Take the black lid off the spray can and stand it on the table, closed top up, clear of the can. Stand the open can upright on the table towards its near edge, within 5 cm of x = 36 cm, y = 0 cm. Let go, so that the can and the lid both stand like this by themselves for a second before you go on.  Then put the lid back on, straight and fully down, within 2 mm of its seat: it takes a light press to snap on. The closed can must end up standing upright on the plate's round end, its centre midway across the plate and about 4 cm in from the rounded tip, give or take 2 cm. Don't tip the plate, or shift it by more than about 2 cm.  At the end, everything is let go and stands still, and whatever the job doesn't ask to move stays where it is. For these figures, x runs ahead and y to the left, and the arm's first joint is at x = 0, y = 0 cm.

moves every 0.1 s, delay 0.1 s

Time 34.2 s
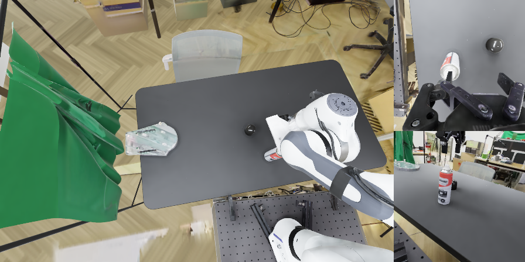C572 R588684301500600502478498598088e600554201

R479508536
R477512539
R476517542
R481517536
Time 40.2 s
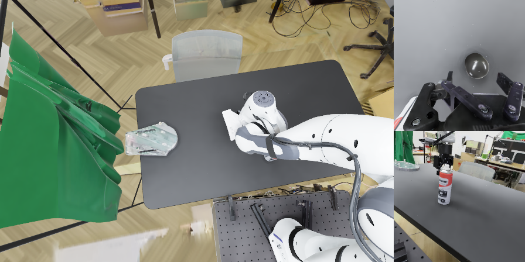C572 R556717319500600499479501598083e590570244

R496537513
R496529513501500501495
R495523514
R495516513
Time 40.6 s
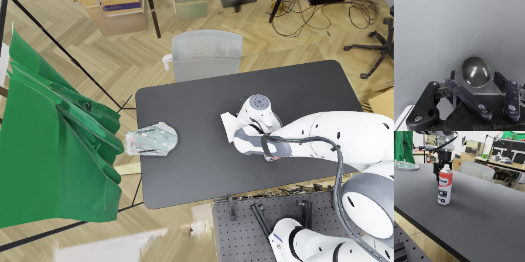C572 R556725319501600498479502598077e589574249

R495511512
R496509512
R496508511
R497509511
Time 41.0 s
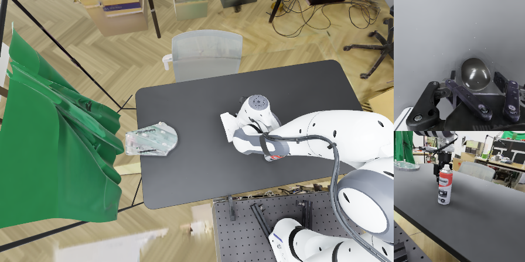C572 R556726319500600498479502598076e588575251

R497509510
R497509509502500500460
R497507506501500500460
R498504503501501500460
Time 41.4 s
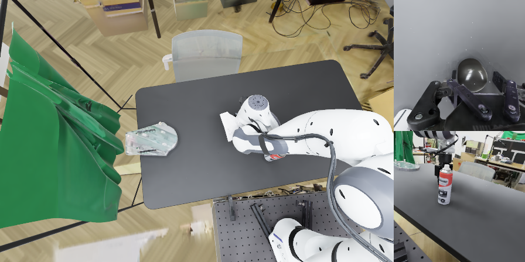C572 R555728321500600499478501598068e588576252

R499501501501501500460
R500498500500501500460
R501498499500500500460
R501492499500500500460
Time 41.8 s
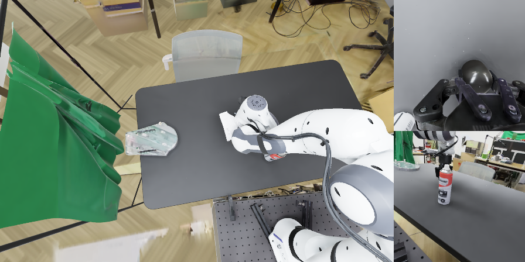C572 R554729322500600500479500598051e587577253

R501485499500500500460
R502472497
R504459495
R511446487
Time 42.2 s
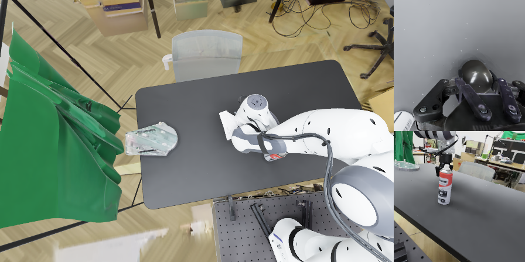C572 R554727324500600501479499598051e588576251

R517438479
R525435470
R529436463497500501490
R532438460497499501490
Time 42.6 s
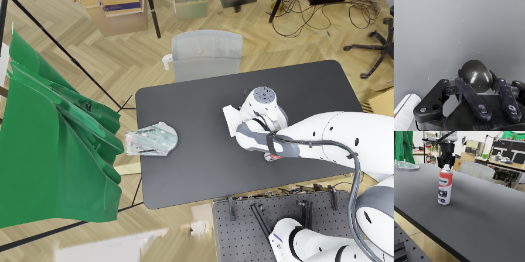C572 R558712323501600503480498598051e591568242

R532439458497499501490
R533443456497499502490
R534446454497499502490
R536455453497498502490
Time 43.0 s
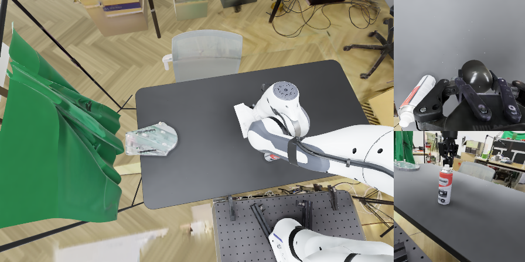C572 R567696317502600502480498598051e595560227

R537463453498498502490
R532473457
R533481457
R535486456
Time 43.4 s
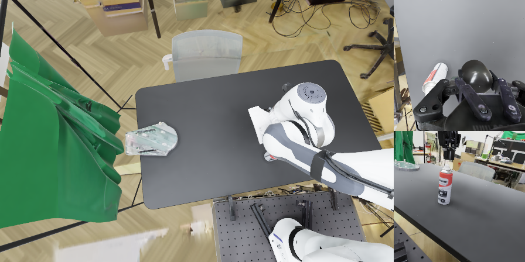C572 R577686309502600502480499598051e599555212

R531489460498499502490
R531492461
R527494464
R524496466498499502490
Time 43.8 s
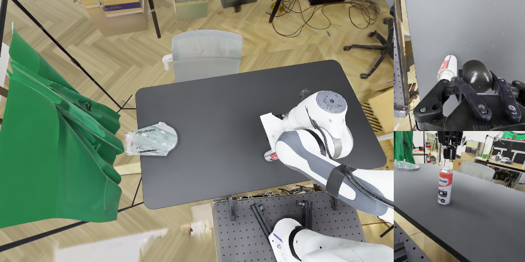C572 R586684301502600501480499598051e601554202

R518496472498499502490
R515496475498499502490
R513497478499499502490
R513497479499498502490
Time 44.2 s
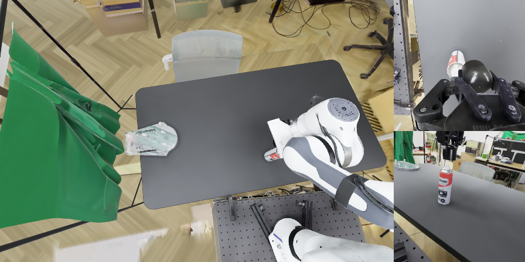C572 R591684296502600501480499598051e603554196

R512497480499498502490
R511497482
R510497482
R510497483
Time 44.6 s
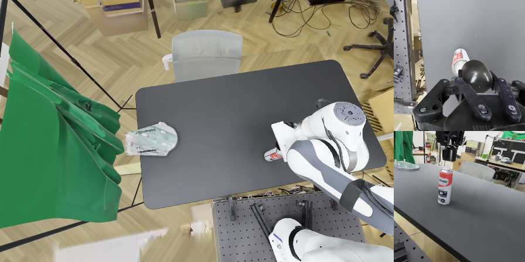C572 R594684293502600501480499598051e603554194

R510497483
R508497485
R506497487
R505497488
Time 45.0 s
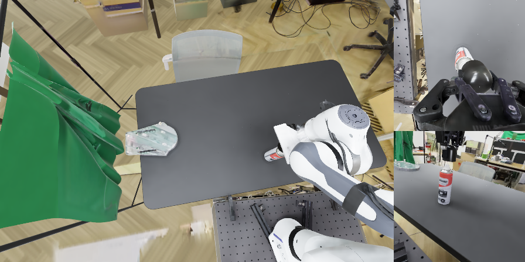C572 R596684292501600501480499598051e603554191

R504498489
R503498490
R501498493
R499498496
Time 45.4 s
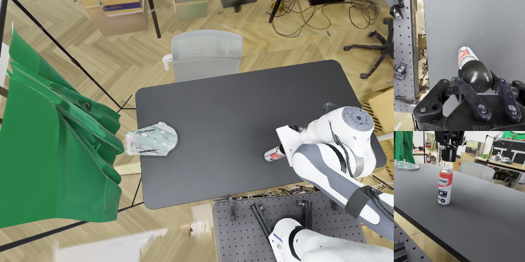C572 R597684290501600501479500598051e603554189

R498499499
R498500500
R498501501
R499501501
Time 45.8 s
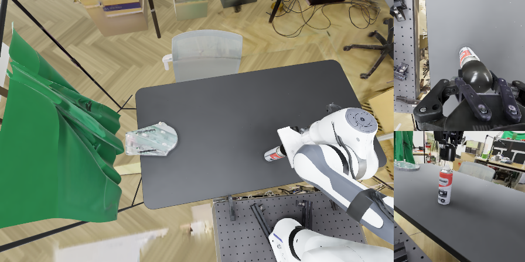C572 R597683289500600501479499598051e603554188

hold
hold
hold
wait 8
R500500502
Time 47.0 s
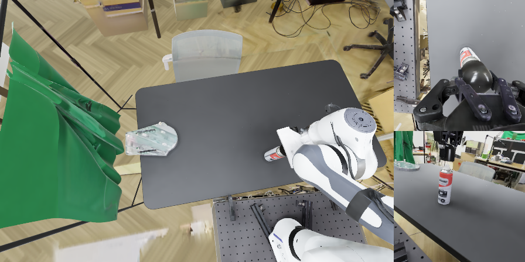C572 R597683288500600500479500598051e603554188

R500500502
R500500502
R500505502
R500510502
R500516501
R500520502
R500522502
